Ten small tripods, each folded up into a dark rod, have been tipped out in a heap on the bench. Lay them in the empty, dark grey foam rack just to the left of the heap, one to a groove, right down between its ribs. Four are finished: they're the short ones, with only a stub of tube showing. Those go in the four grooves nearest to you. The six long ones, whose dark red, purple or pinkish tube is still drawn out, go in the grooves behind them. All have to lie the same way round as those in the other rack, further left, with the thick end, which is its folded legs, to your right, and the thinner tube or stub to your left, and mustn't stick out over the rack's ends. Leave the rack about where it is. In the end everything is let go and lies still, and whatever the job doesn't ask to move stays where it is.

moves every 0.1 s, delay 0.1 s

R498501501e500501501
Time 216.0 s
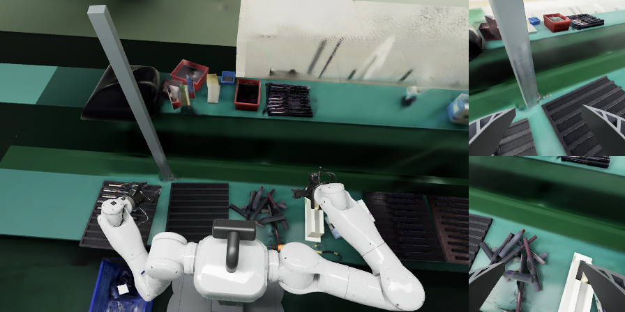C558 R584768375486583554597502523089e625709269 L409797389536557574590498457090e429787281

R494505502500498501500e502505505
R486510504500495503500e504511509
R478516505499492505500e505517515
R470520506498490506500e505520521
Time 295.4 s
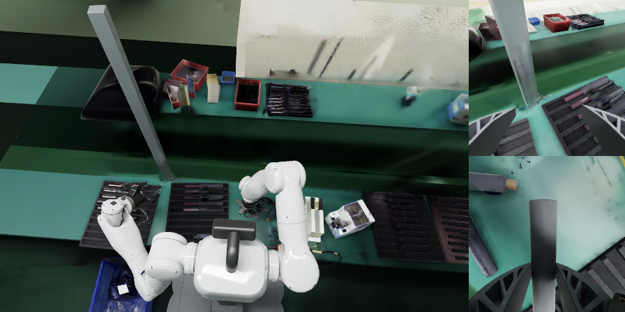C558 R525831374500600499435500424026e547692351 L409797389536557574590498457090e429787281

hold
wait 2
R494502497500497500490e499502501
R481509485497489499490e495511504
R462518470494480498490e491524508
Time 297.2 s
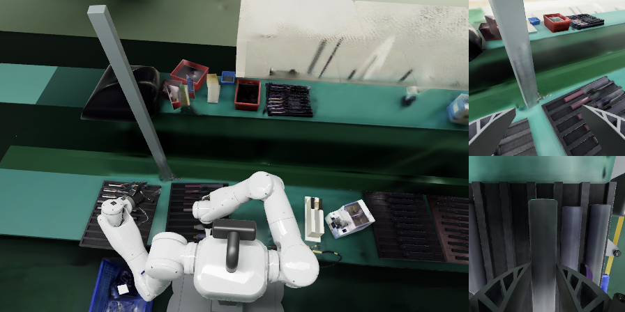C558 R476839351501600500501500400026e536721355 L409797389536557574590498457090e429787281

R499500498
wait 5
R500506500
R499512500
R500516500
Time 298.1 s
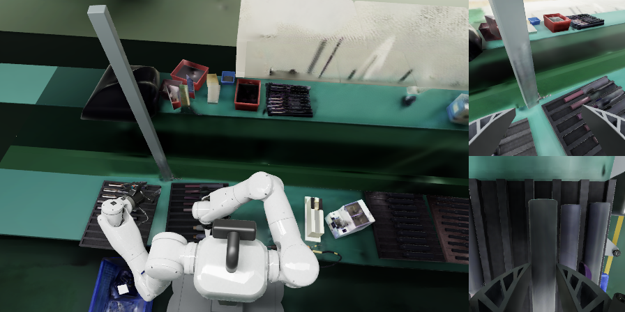C558 R475840351500600500501500400026e536722355 L409797389536557574590498457090e429787281

R501510500
R501510501
R500513502
R501515500
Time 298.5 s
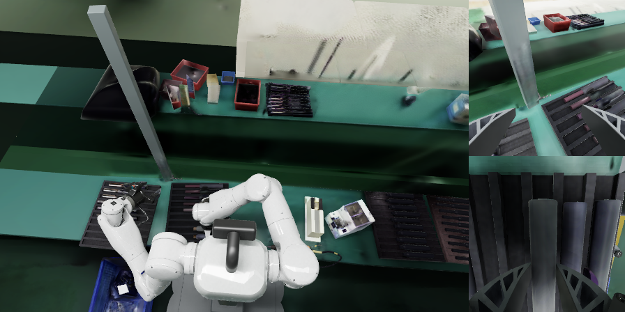C558 R475845351500600500501500400026e534725354 L409797389536557574590498457090e429787281

R502511500
R502508501
R501505501501500501514
R501502501501500501509
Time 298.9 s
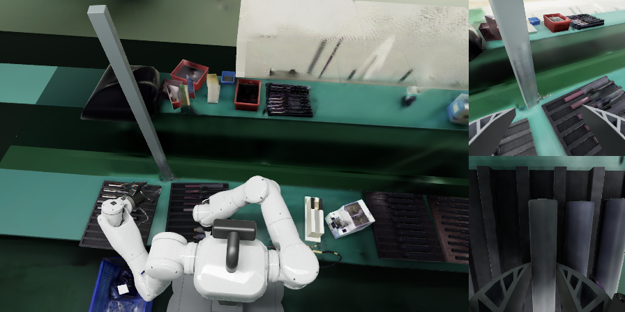C558 R475848351500600500501500400026e534728354 L409797389536557574590498457090e429787281

R502501500500500500507
R501501501
R501501501
R501501501
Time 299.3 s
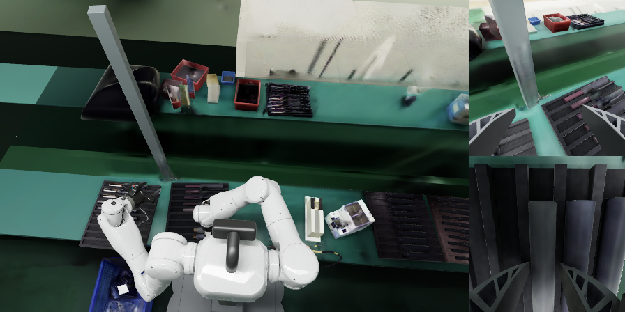C558 R475848350499600500501500400034e534727354 L409797389536557574590498457090e429787281

R501488501
R501474501
R511462511500508499512
R523457518499516497512
R517473515500511498507e514474503
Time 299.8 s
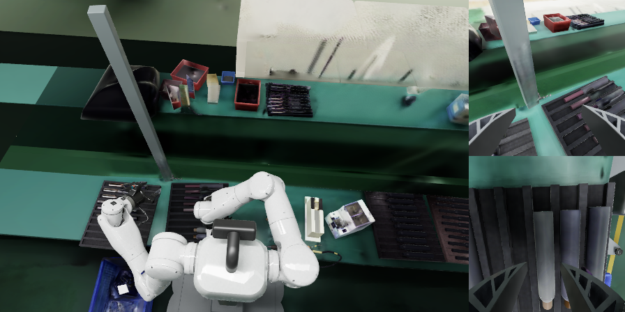C558 R481836353502600499490499401045e538720355 L409797389536557574590498457090e429787281

R504490506e501486499
hold
hold
hold
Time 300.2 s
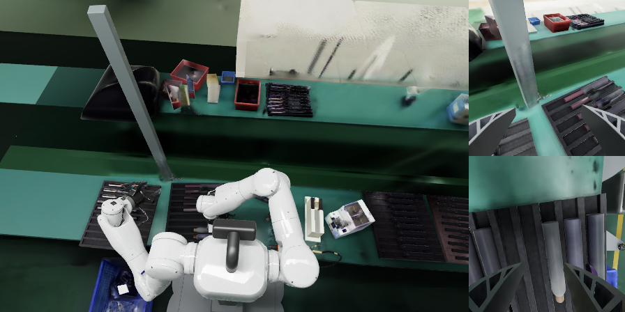C558 R482833355502600499488500401045e541715356 L409797389536557574590498457090e429787281

hold
R504501508500501500500e504500501
R516502527500504500500e514499503
R534504552501508500500e528498505
R555505571502512500500e539497506
R576504578502513498500e547497504
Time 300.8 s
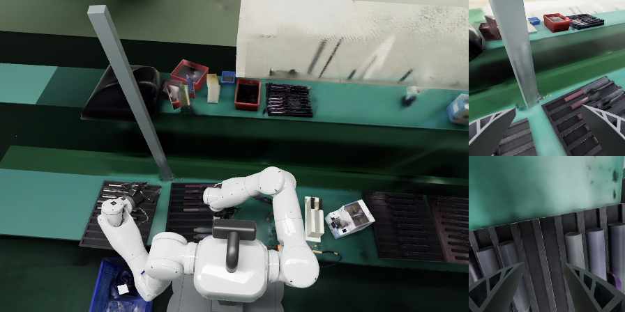C558 R491835367502600499481499402045e548715357 L409797389536557574590498457090e429787281

R593503574501514496500e550498502
R600502561499514495500e549499498
R598500546499512495500e544499496
R582499531499509495500e535499495
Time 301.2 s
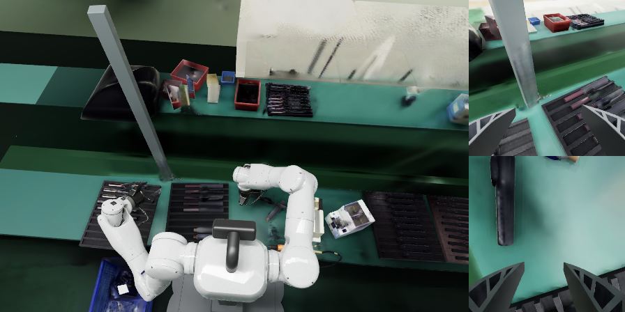C558 R532836394507600497464500407045e567714356 L409797389536557574590498457090e429787281

R553499516499506497500e522500496
R522499506499503499500e509500498
R505499502
hold
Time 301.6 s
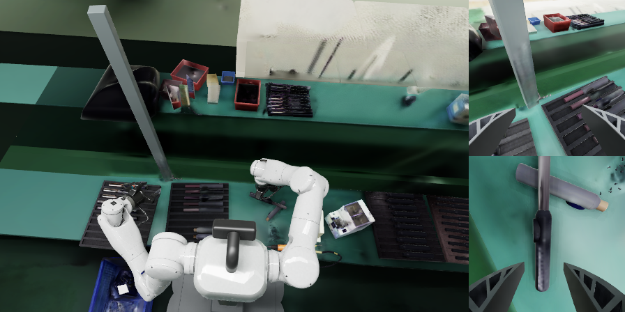C558 R546835397510599495459499409045e574714355 L409797389536557574590498457090e429787281

hold
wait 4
R501506500
R502512500501501500500
R502516499
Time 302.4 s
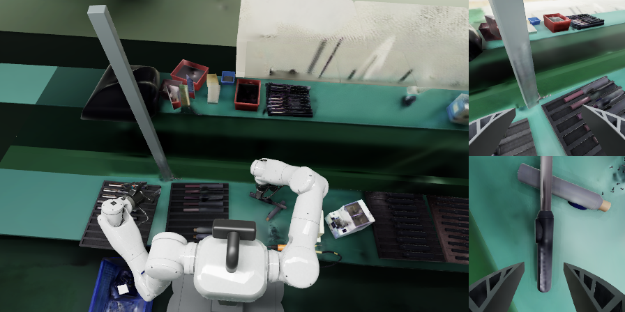C558 R546837397510599496458500409045e574715355 L409797389536557574590498457090e429787281

R501515499500501500500e491508502
R501515500e488507503
R504515500
R504516499
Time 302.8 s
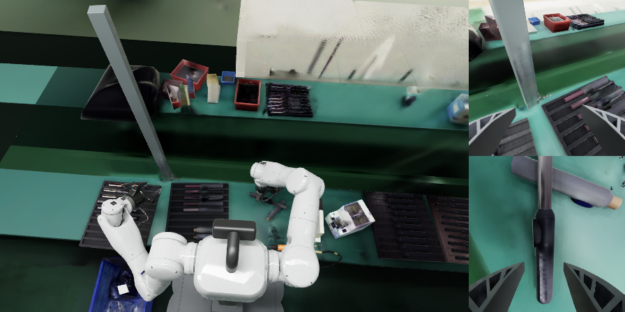C558 R546842397510599496458500409045e571718356 L409797389536557574590498457090e429787281

R503516499
R503516499
R503511499
R502508500
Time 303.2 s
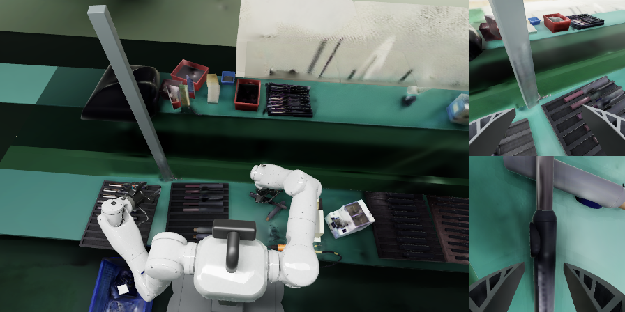C558 R547849397510599495457500410045e570723356 L409797389536557574590498457090e429787281

R502508500
R502506499500500499460
R501503499500500499460e495501501
R501501500500500500468
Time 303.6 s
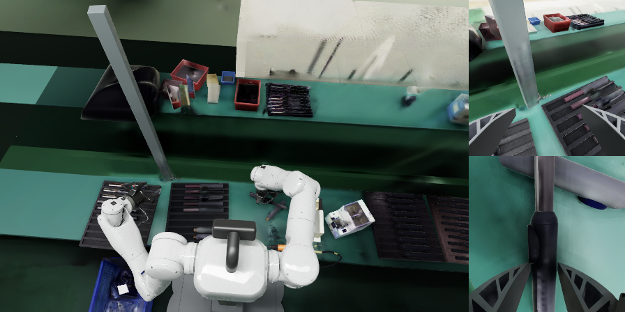C558 R548850397511599496457501410025e569725356 L409797389536557574590498457090e429787281

R501501500500500500475
R501501500500500500475
R501501500500500500475
R501492500
R501483500
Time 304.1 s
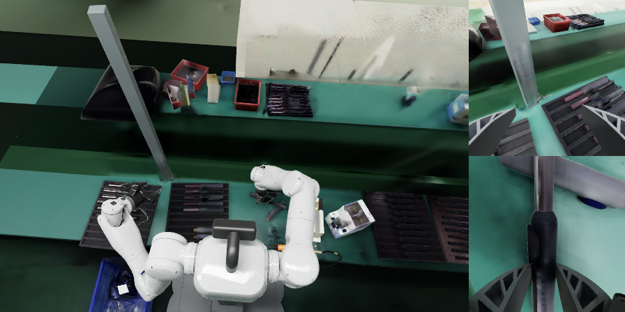C558 R548850397511599495458500409026e569723356 L409797389536557574590498457090e429787281

R487468496501508501490
R472459490502516502490
R462455486503518504490
R463455485503518504490e501464495
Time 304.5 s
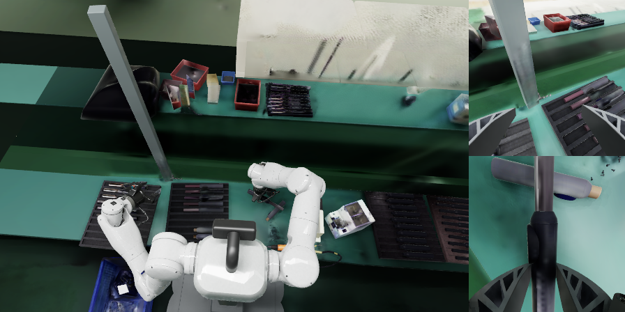C558 R541838394510599496444502417026e572715356 L409797389536557574590498457090e429787281

R477472490503532502490e492473497
R494490499504545498490
R504500498502553497490
R502499499503557498490
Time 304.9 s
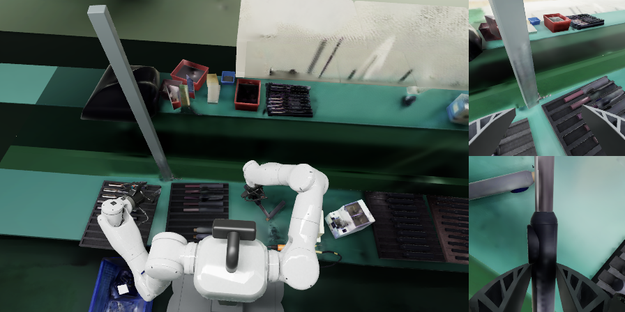C558 R533829392506600497412504452026e572707355 L409797389536557574590498457090e429787281

R502499500503559497490
R502499498502557497490
R499499499503552499490
R498499500503550499490
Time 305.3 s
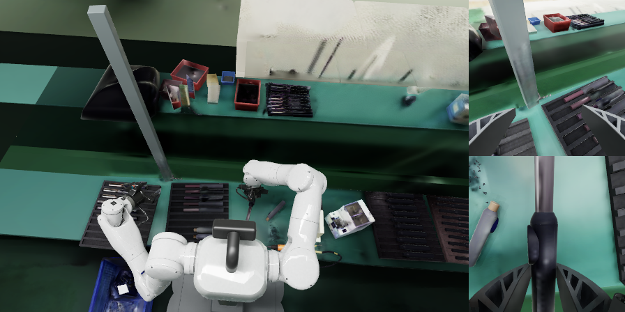C558 R534829392507600497409507542026e571709355 L409797389536557574590498457090e429787281

R499499499502551499490
R498499499503551500490
R498499500503551500490
R497500500503551499490
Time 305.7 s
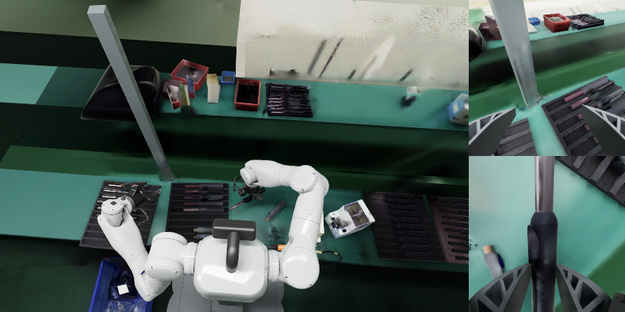C558 R535829391507600496455506589026e574712355 L409797389536557574590498457090e429787281

R497500501503551499490
R497499500503550500490
R497499500502529501490
R497499499500508502490
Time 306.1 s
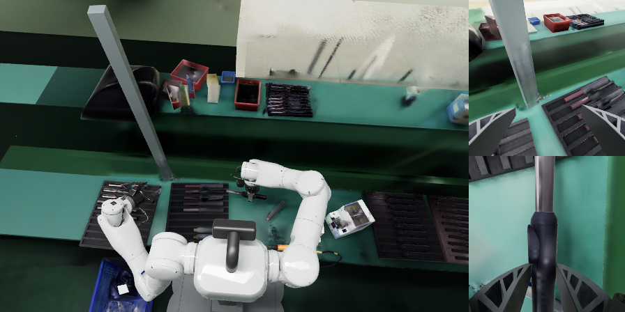C558 R535829391507600496523502597026e580720354 L409797389536557574590498457090e429787281

R498499500e498495501
R499499500e497495501
R500498502
hold
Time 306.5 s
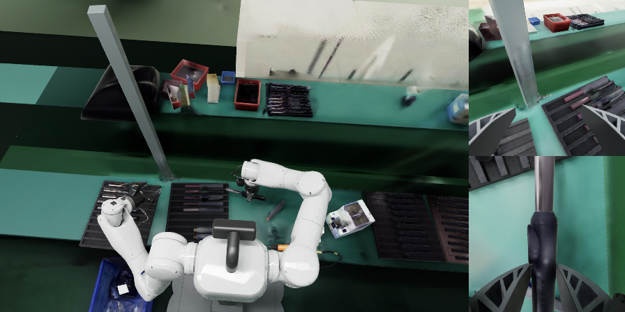C558 R534829391505600496526502596026e581721353 L409797389536557574590498457090e429787281

hold
hold
hold
hold
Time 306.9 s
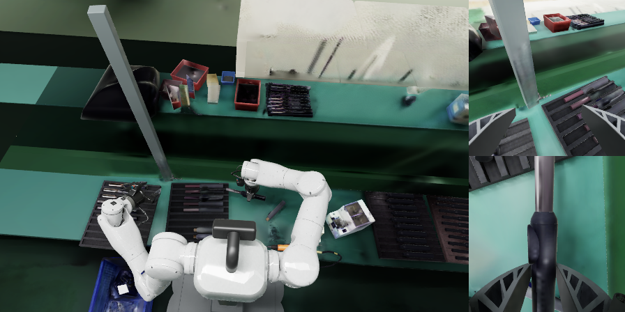C558 R534829391505600496527502596026e580721353 L409797389536557574590498457090e429787281

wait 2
R494502499500498500490e494500502
R476505495500496500490e481501505
R453509489500493501490e464503509
R434514480500490502490e449505509
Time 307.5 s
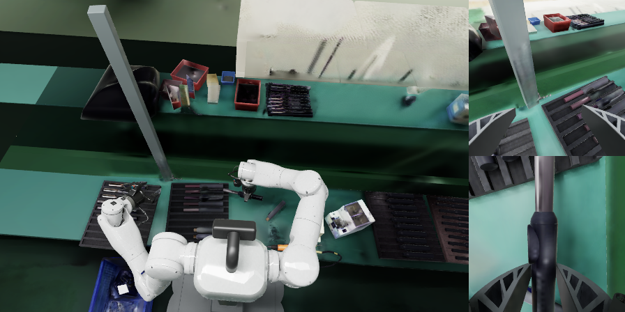C558 R527830391505600497523502597026e575721355 L409797389536557574590498457090e429787281

R423517472501488502490e439507506
R419516464501487502490e433507501
R421514459501487502490e434507495
R431512459501489502490e441507491
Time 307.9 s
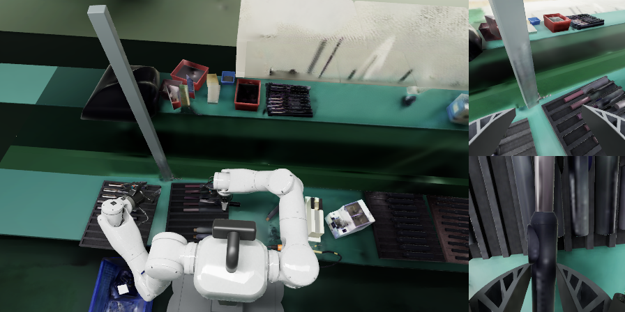C558 R492836379501600499506501600026e550723357 L409797389536557574590498457090e429787281

R446510464501492501490e454506489
R468506477501495501490e472504492
R488503490e489502496
R499501498
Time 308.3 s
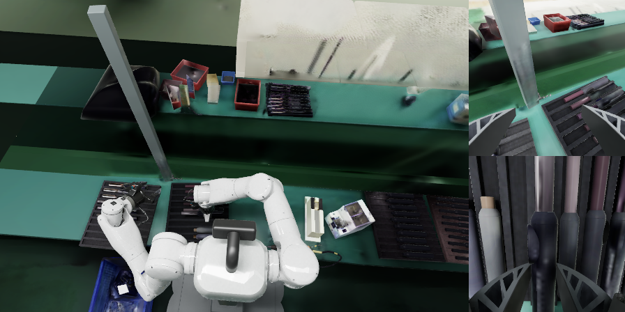C558 R477838369499600500498500600026e536725355 L409797389536557574590498457090e429787281

hold
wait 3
R500506501
R500512501
R500516499499500499490
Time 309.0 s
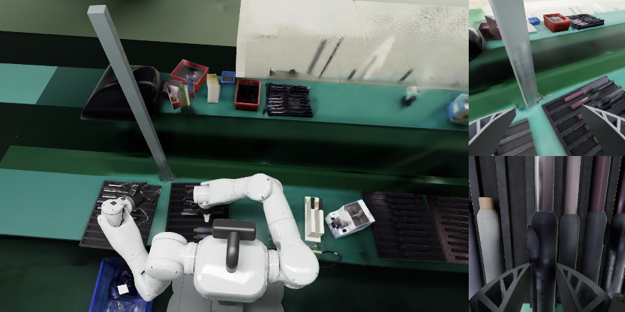C558 R477841370499600501498499600026e535726354 L409797389536557574590498457090e429787281

R500510498
R500510499
R500513500
R500515499e493508496
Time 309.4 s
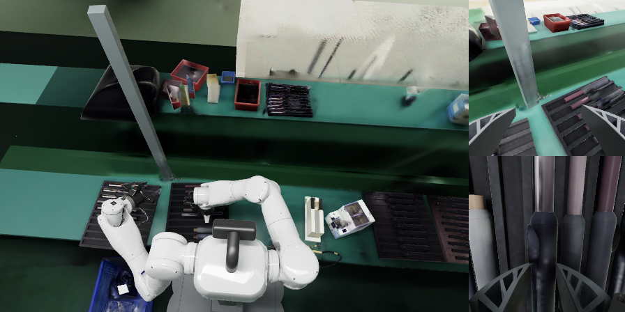C558 R477844369500600500498500600026e534729354 L409797389536557574590498457090e429787281

R500511499
R501508499
R500505499500500500514
R500503499500500500509
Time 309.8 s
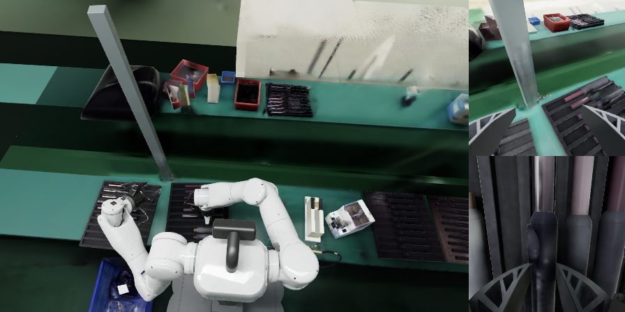C558 R477848369500600500498500600026e532731353 L409797389536557574590498457090e429787281

R500501499500500500507
hold
hold
hold
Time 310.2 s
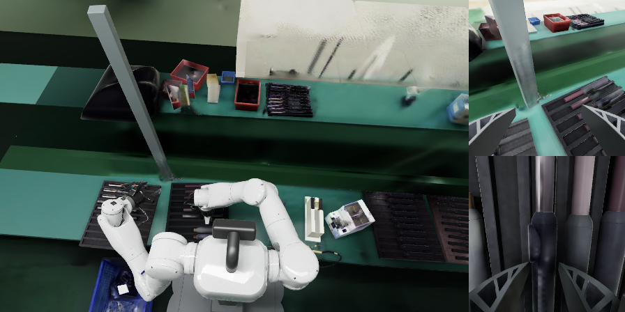C558 R477848369500600500498500600034e532730353 L409797389536557574590498457090e429787281

R500488499
R500474500
R513461505500492500512
R528457507500484500512
R523473507501489500507
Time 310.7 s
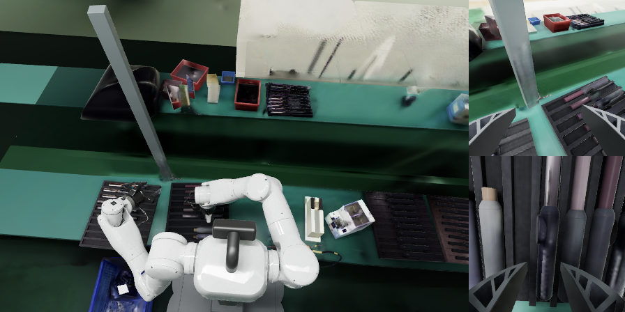C558 R480838369500600499490501599042e535723355 L409797389536557574590498457090e429787281

R510492503501497500500
hold
hold
hold
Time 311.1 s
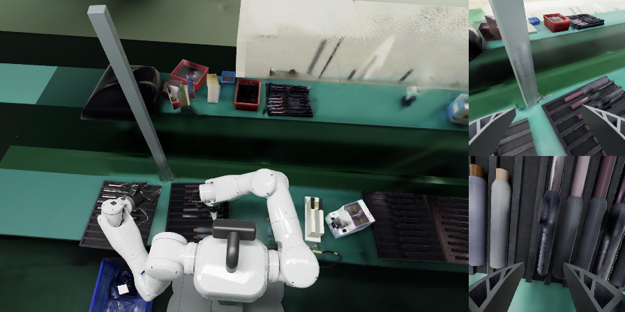C558 R484833370500600500484500599045e539715356 L409797389536557574590498457090e429787281

R503500504e502499500
R510500513502498501500e507498502
R520501524504497501500e516497504
R531501533505495501500e525496505
R541501538505493502500e532494505
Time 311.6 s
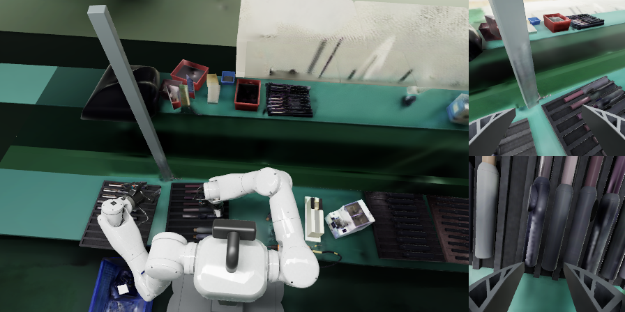C558 R489834376498600504479496598045e544715356 L409797389536557574590498457090e429787281

R552501539505492502500e539492504
R561501536505491501500e544492502
R567501530503489499500e547493499
R572501522502488498500e549493496
